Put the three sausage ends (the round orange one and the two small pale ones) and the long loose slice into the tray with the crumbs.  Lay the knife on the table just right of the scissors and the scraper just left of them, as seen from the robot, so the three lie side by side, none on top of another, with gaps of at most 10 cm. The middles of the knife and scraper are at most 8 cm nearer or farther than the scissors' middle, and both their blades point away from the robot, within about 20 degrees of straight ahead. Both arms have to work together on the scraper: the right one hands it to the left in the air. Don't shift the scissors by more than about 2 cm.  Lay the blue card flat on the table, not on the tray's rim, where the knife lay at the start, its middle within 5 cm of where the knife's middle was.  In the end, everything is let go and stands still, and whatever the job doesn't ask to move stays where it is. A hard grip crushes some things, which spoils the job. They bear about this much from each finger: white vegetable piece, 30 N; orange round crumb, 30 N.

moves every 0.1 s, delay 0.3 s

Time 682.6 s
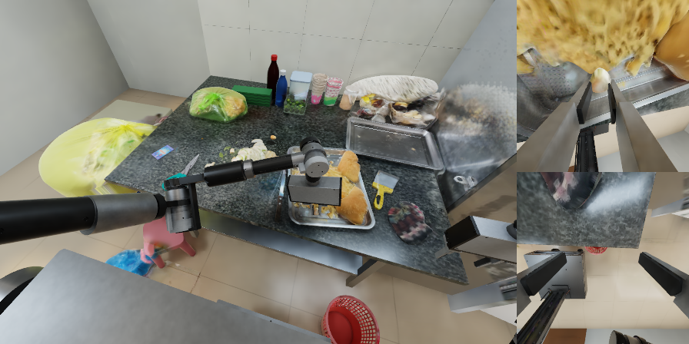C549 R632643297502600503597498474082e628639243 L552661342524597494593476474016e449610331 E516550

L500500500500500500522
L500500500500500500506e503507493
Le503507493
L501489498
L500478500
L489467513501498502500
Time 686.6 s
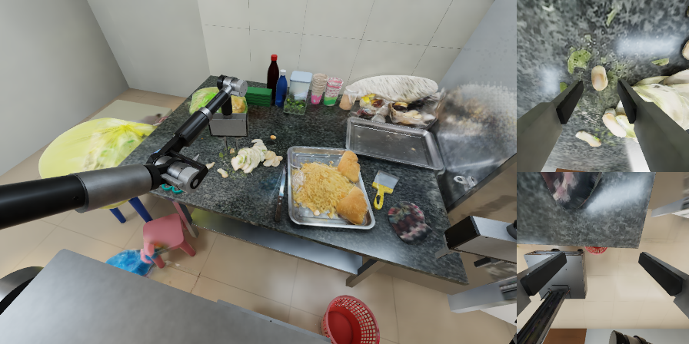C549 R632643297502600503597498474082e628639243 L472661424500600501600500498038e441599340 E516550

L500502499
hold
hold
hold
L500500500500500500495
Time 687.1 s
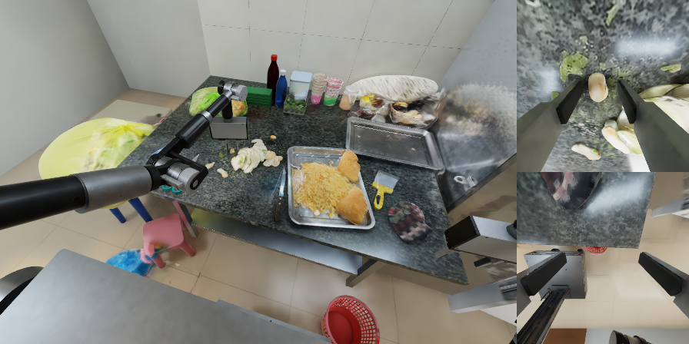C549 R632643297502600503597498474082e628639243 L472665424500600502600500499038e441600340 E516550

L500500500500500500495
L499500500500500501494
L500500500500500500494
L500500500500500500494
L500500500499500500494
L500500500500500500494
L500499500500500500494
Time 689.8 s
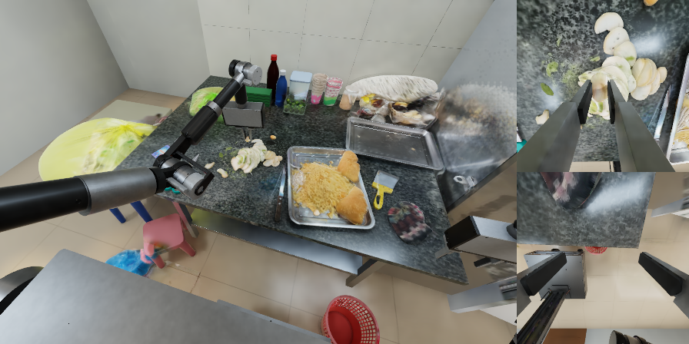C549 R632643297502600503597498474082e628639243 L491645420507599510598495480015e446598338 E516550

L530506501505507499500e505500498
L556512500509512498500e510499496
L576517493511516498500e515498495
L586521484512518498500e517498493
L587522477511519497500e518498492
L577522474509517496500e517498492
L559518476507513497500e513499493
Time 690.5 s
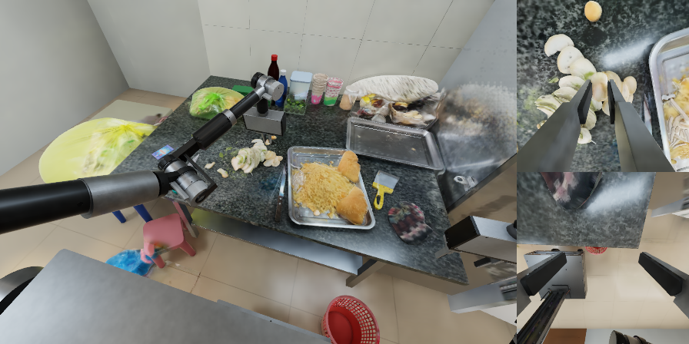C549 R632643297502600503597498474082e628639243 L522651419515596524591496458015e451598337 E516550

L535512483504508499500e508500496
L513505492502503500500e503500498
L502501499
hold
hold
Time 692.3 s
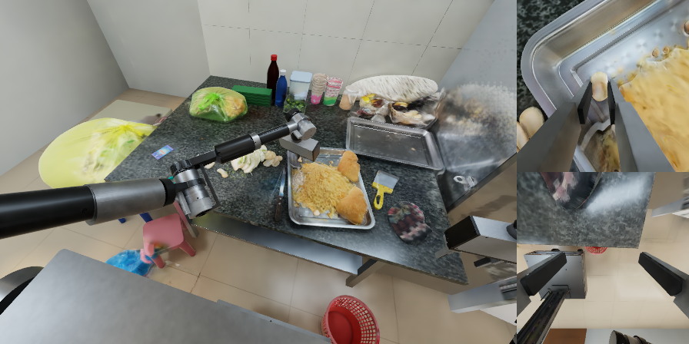C549 R632643297502600503597498474082e628639243 L548663409525592530581498441036e457598333 E516550

L500489500e494493508
L499478501
L490467515503499498500
L480460529506497496500
L485477520504497498500
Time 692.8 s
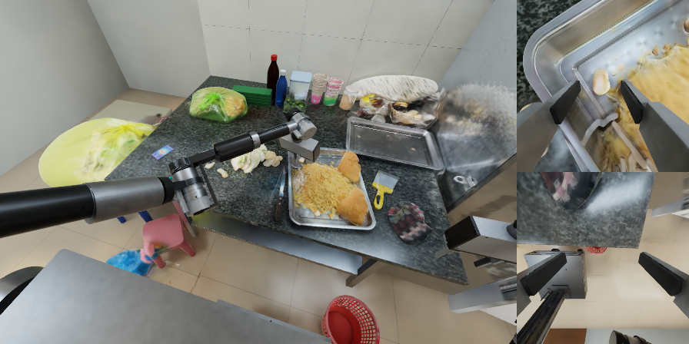C549 R632643297502600503597498474082e628639243 L548660408525592530581497441045e455597335 E516550

L496494505e493494507
L500500500e496495505
L498501501
hold
hold
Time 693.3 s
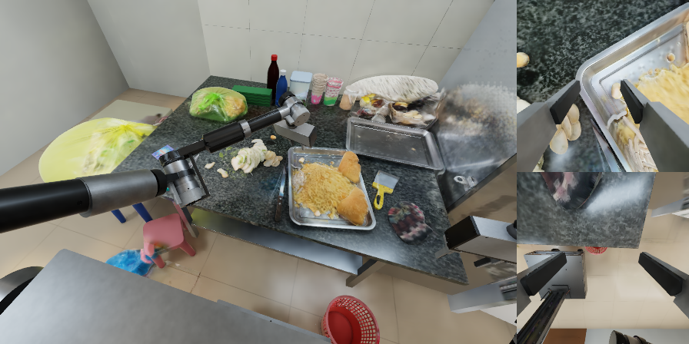C549 R632643297502600503597498474082e628639243 L543650415527590535582498443045e450595339 E516550

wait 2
L495503511501499499500e497502501
L481510537505497496500e490507501
L462519562508495494500e483513501
L448527571509494495500e480516500
L445528562509494497500e482514500
L460520538506496499500e486511499
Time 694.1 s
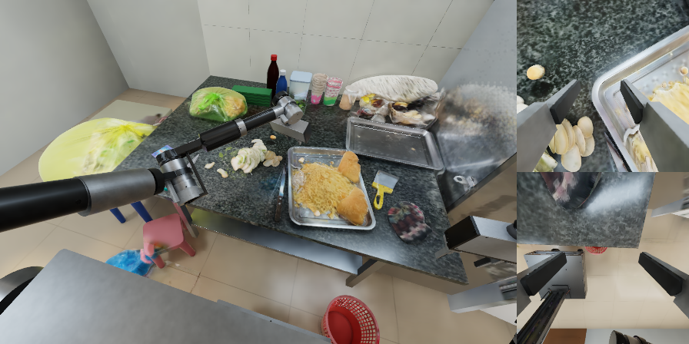C549 R632643297502600503597498474082e628639243 L539651427530586542583498445045e447596340 E516550

L482510514e494505500
L497502502
hold
hold
hold
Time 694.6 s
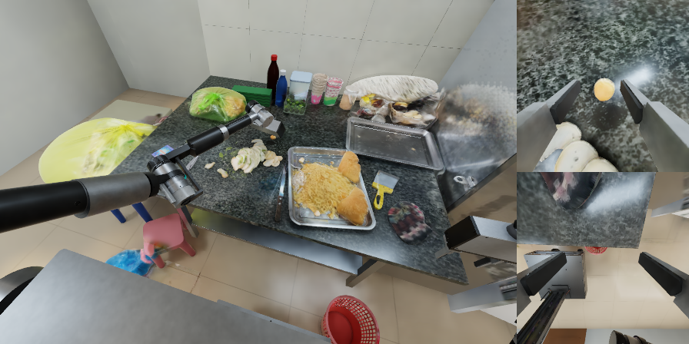C549 R631643297502600503597498474082e628639243 L519661449529580552587501451045e441601340 E516550

hold
L502505501e503498500
L505515500e509494499
L504518499499500500500e510493499
L502509499e507494500
L505512501e510492500
L502503499
hold
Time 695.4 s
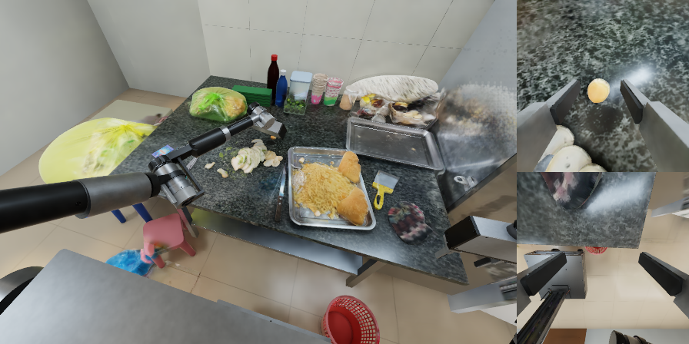C549 R632643297502600503597498474082e628639243 L521663449529580552587500451045e442601340 E516550

hold
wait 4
L500502500499500501495
L500502499499500501495
L500500499500500500494
L500501498500500500494
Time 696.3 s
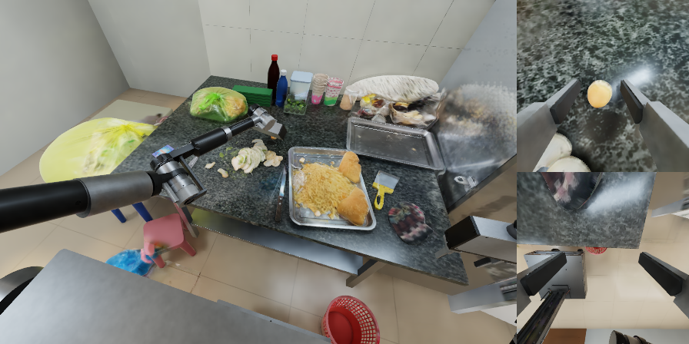C549 R632643297502600503597498474082e628639243 L521664449530580552587500451042e443600340 E516550

L499501499500500500494
L500501499500500500494
L499501500500500500494
L499501500500500500494
L500501499500500500494
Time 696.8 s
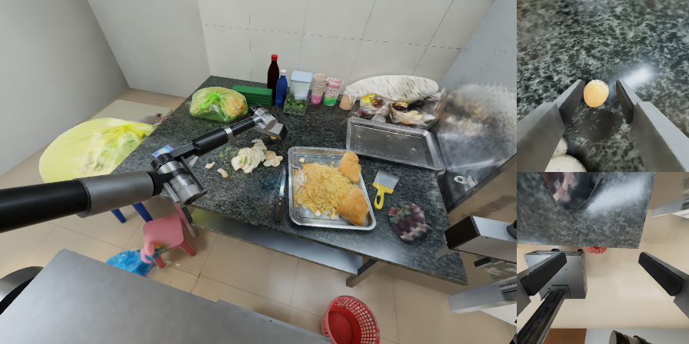C549 R632643297502600503597498474082e628639243 L522664449530580552587500450033e444599340 E516550

L500501499499500500494
L500501500499500500494
L499500500500500500494
L499500500500500500494
L500501500500500500495
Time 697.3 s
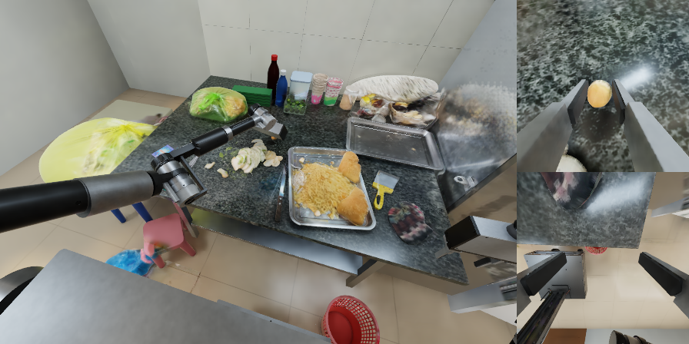C549 R632643297502600503597498474082e628639243 L522664449530580552587500450025e444599340 E516550

L500501500500500500495
L500490499500500500507
L500479499
L512467488498502501500
L523461476495505502500
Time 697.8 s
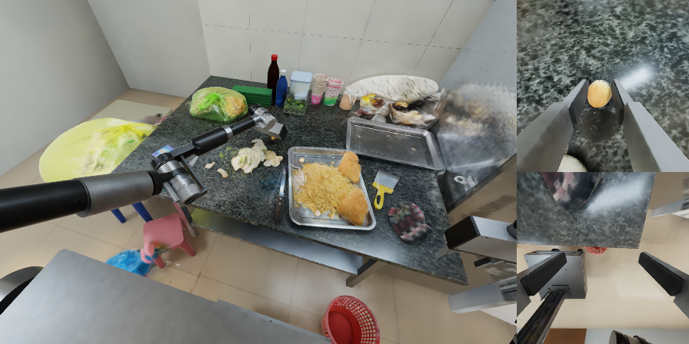C549 R632643297502600503597498474082e628639243 L521664448529581551587500450024e444598340 E516550

L518474485497504501500e504486505
L506491497e499493504
hold
hold
hold
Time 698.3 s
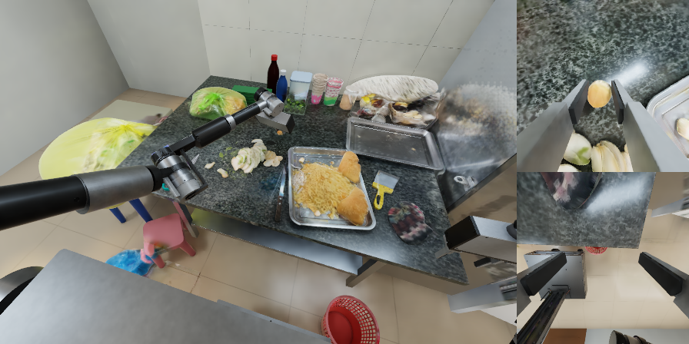C549 R632643297502600503597498474082e628639243 L528651442530583546584499446024e445595341 E516550

L507501495e502499500
L524505480498502500500e507496499
L541509464496504500500e513491499
L548513453495505501500e516488498
L544515451496505502500e517488498
L534514458497504503500e514490497
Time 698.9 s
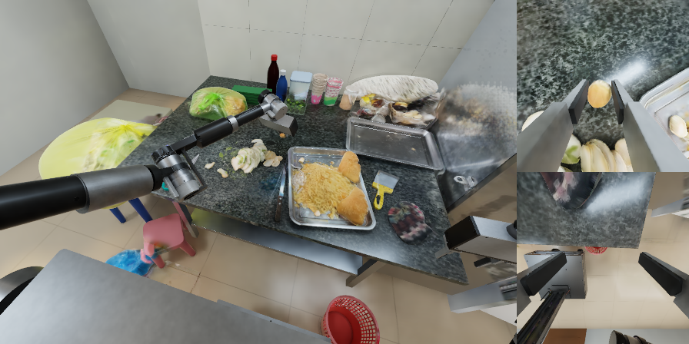C549 R632643297502600503597498474082e628639243 L536655434531585542583497445024e447594341 E516550

L519511473498503503500e511493498
L507503490e504497499
L502500499
hold
hold
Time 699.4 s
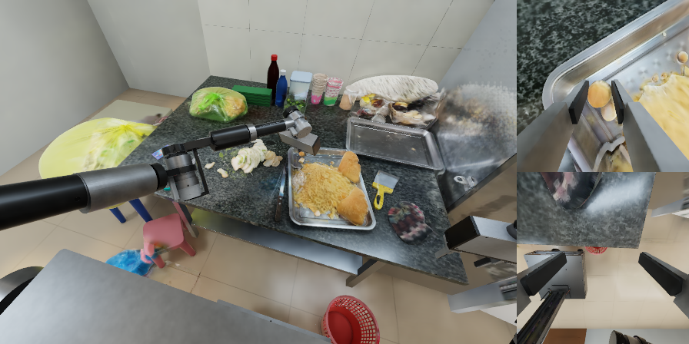C549 R632643297502600503597498474082e628639243 L551660415531588535580496440024e453590340 E516550

hold
hold
L500503500e499502500
L500511500e501504498
L500514499e501505497
L500508499e500503499
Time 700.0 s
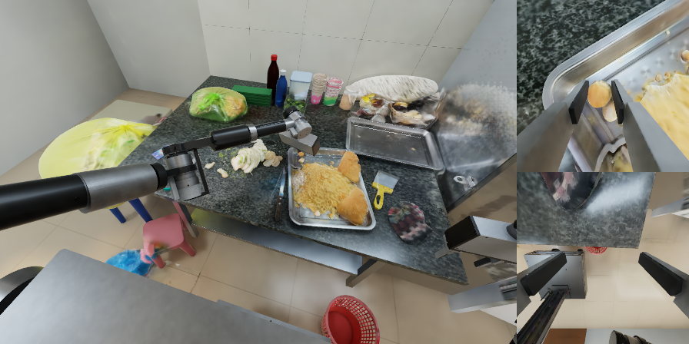C549 R632643297502600503597498474082e628639243 L550661416530589535580497440024e453590340 E516550

L500502499
hold
hold
hold
L500500500500500500514
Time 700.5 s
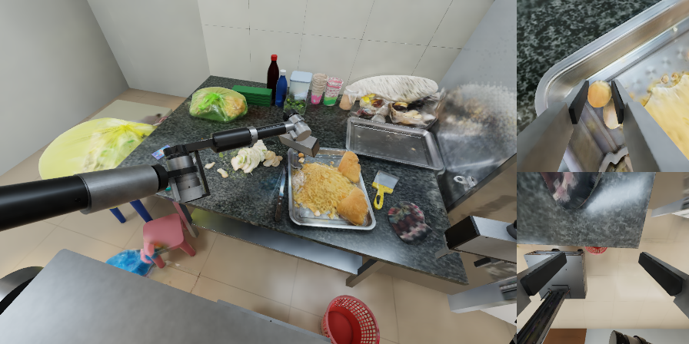C549 R632643297502600503597498474082e628639243 L551663417530588536580497440024e454590339 E516550

L500500500500500500514
hold
Le501505497
L500489500e500504498
L501479499
L484467496498496499500
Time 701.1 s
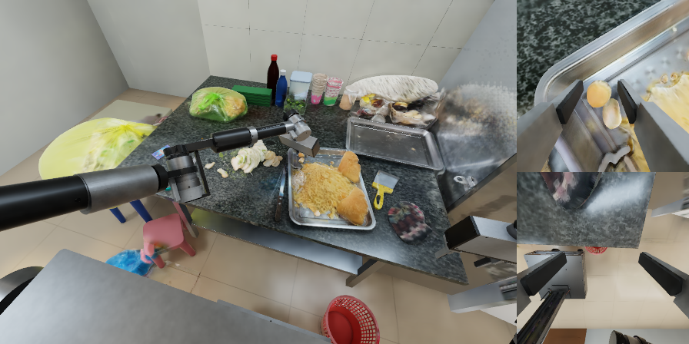C549 R632643297502600503597498474082e628639243 L550663417530588536580498440038e452591340 E516550

L467460492496493499500
L457464491494489498500
L453468490491485498500e468513507
L452469490491484499500e473510505
L455468490491484498500
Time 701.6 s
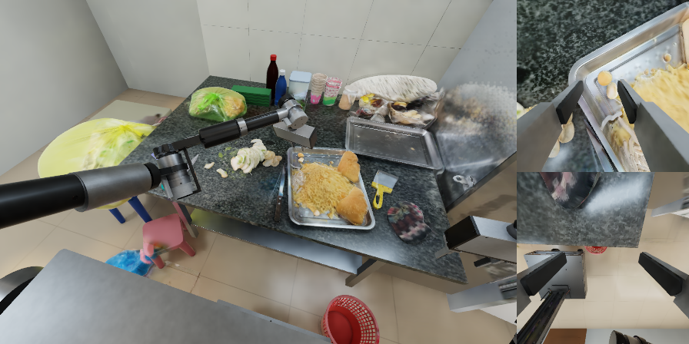C549 R632643297502600503597498474082e628639243 L540647412528590533586492449038e443593343 E516550

L454468490492484499500
L453468490492483499500
L473481495496490499500
L492494501
L499499502
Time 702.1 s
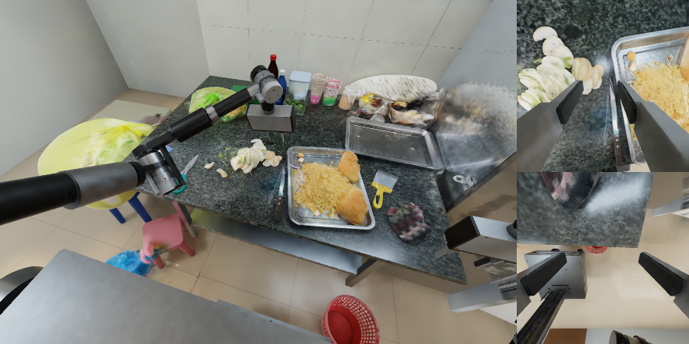C549 R632643297502600503597498474082e628639243 L515631405520595524597485480038e430596346 E516550

L499499502
L498499502
L499499502
hold
L491505500498495500500e500507497
L469522497493482500500e497527487
L442543490487467501500e494548474
L419560479483457503500e492560462
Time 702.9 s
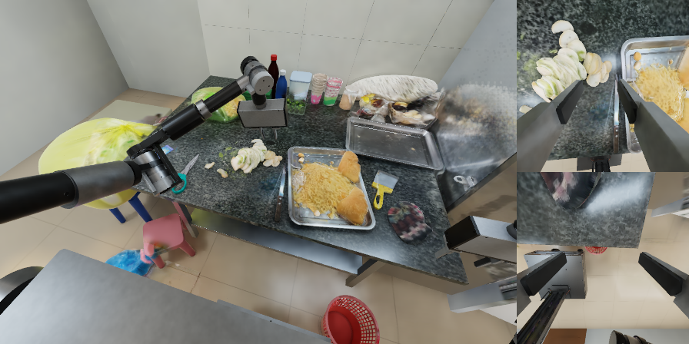C549 R632643297502600503597498474082e628639243 L511630405519595524598484485038e427601344 E516550

L410565469481454505500e490560456
L418558464483459506500e491549458
L445538472489473505500e494531471
L479516487496489502500e498513487
L497505497
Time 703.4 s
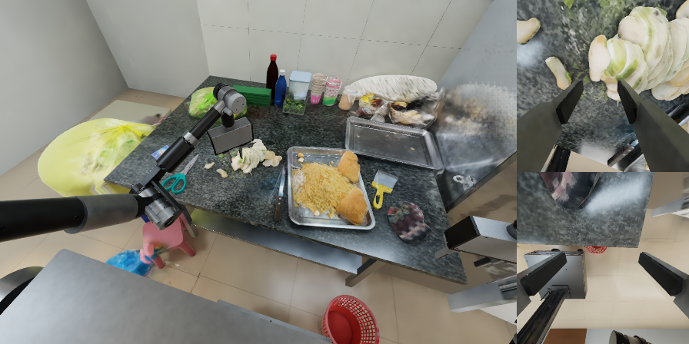C549 R632643297502600503597498474082e628639243 L475655396502600506585495552038e424620332 E516550

hold
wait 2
L500505501e499501499
L500514501e498504497
L500515500e498504496
L500508499e499502498
